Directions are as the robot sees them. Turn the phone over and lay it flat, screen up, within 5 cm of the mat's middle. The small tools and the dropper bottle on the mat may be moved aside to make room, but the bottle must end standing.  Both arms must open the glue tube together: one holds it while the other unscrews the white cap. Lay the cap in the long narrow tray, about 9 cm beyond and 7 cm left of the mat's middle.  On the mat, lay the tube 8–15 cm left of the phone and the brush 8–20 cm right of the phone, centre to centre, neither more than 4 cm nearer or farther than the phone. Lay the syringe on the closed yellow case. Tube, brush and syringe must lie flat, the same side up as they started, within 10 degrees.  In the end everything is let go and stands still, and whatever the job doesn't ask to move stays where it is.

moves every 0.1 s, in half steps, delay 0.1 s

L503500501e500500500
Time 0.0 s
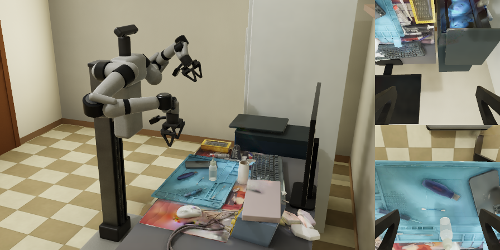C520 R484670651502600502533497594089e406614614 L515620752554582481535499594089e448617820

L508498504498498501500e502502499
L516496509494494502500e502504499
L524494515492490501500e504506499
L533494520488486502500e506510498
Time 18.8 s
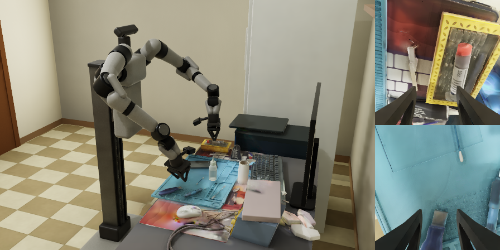C520 R495702623521594528578501438038e420594616 L536694721507600500510500600045e493609792

R527494516500490500500 L488502472
R529492515500490500500 L486504473499500498500
R530494513499490498500 L489504474501498496500
R529494515499490498500 L486502473
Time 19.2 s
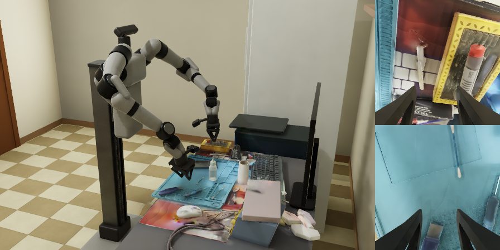C520 R500702626519594529582501443038e424596616 L535694717510599499508500600045e493610791

R524494515498490501500 L487504475499498498500
R521494512498492501500 L491502480
R522494509499494498500 L491502480
R519494506499494498500 L489502481499500498500
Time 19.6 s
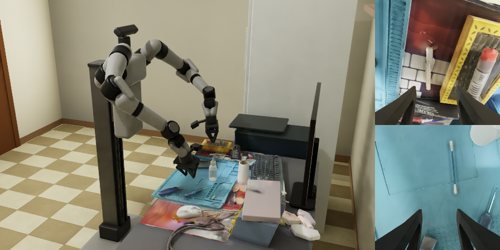C520 R504701629518594530585501447038e427597617 L533694714511599500507500600045e493611790

R515496507498494501500 L489504481
R516496509500494500500 L489504483499498498500
R518494508499494498500 L493502486
R516494503 L490502484
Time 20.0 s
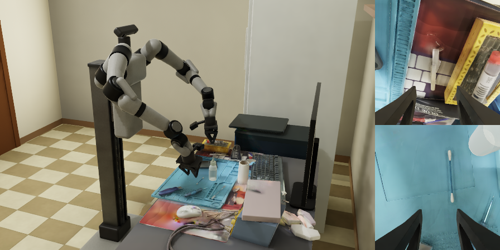C520 R506701631517594531587501450038e429598618 L532694711513599499506500600045e493612789

R513494506498496501500 L493502486
R512494504498494501500 L493502486499500498500
R513494502 L493502488
R511496500 L491502488
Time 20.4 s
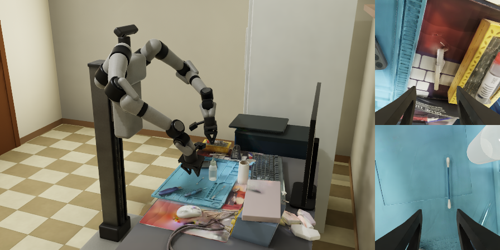C520 R508701633515594531588501452038e430599618 L532694710514599499506500600045e494613789

R511494502499496498500 L491502488
R512494504 L491502488499498498500
R511494502500496500500 L491502488
R512494504 L491504488
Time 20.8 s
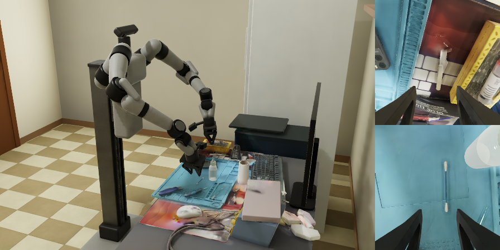C520 R509701634515594531589501454038e431600618 L531694708515599499505500600045e494613788

R514494503497496499500 L493502488
R514494503 L493502488
R511494502499496498500 L494504489501500497500
R508496499 L495504491
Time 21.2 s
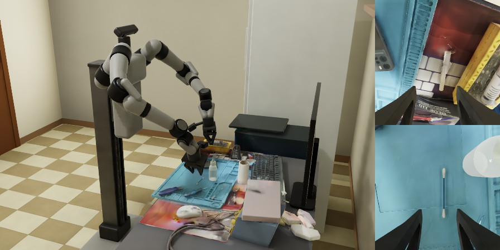C520 R511701635515594532590501456038e432600619 L531694707516599500504500600045e494614788

R505496496 L493502492
R502498499 L495500493
R502498499 L495500493
R502496499 L495500493
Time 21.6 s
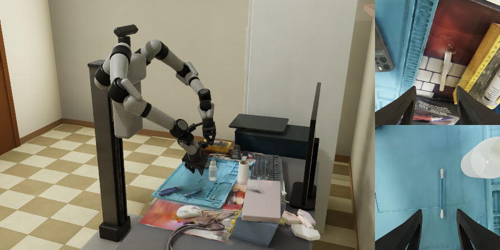C520 R512701635515594531590500456038e433600619 L531695707516599500504500600045e494614787

R502496499 L496502495
R502498499 L497502499
hold
hold
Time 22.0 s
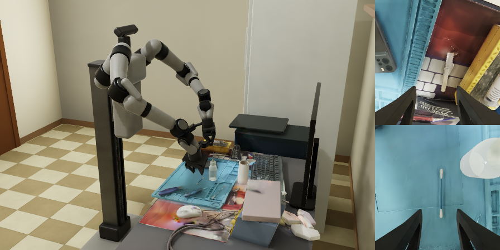C520 R512701635515594531590500456038e433600619 L530695706516599500505500600045e494615787

hold
R502504499501500502478
R503506501501500502478
R504508505500500500489
R504510505
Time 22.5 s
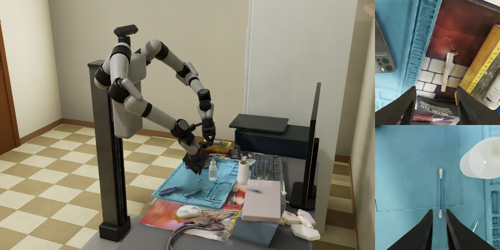C520 R512701635514594531590501457015e434601619 L530695706516599500505500600045e494615787

R503510503
R503512501
R501514504
R501514504
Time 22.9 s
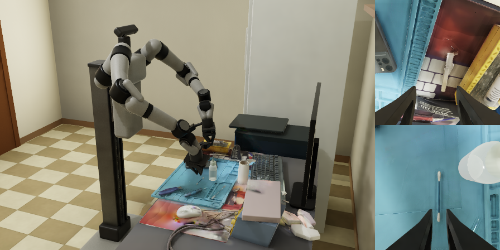C520 R513702635514594531590501457015e434602620 L530695706516599500505500600045e494615787

R502512506500502500500
R503512503
R503512503
R501514502
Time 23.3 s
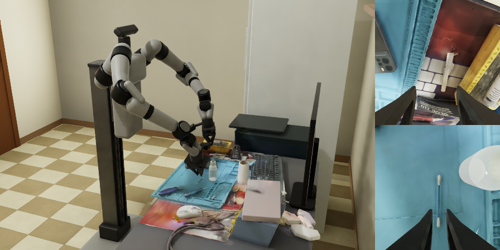C520 R514704636514594531590501457015e435603620 L530695706516599500505500600045e494615787

R501514502
R503514501
R501514502
R501512504
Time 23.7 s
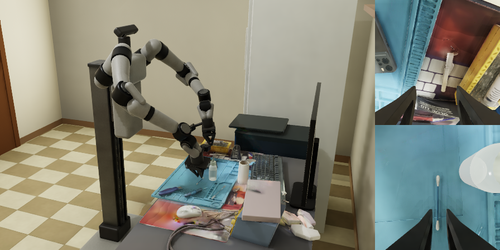C520 R514706636514594531590501457015e436604621 L530695706516599500505500600045e494615787

R501510504
R501512502
R501514502
R499514503
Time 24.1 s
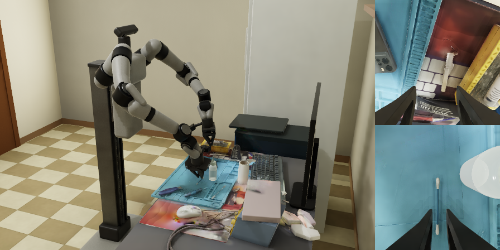C520 R514707637514594531590501457015e437605621 L530695706516599500505500600045e494615787

R501512504
R501512504
R501512504
R501512504
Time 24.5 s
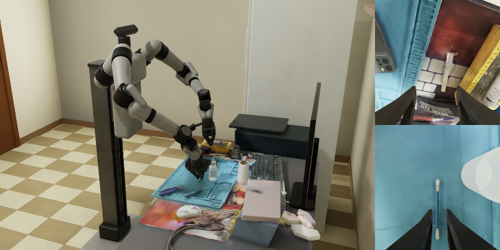C520 R515709638514594531590501456015e437607622 L530695706516599500505500600045e494615787

R501512502
R501510502
R501510502
R501510502
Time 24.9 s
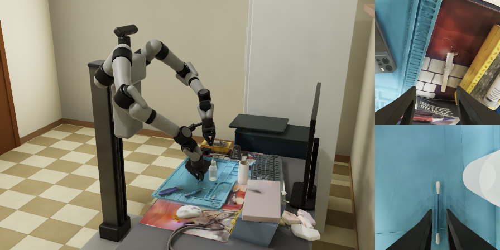C520 R515711638514594531590501456015e438608622 L530695706516599500505500600045e494615787

R501510502
R499512503
R498512501
R500510500
